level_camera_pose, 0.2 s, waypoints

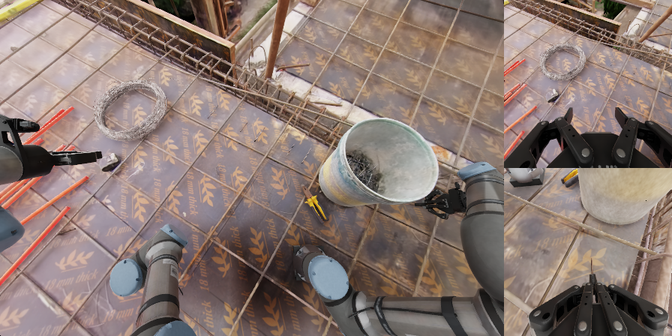R 753 831 75, -45 89 3, 9 1 100, 3. L -508 461 192, 1 88 48, 100 0 -2, 87. Camera 886, -3 95 30, 100 3 0
R688708269455589503509501600003 L373615298501588548600500498087

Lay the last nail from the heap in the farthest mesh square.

R680688263463593498520510597000
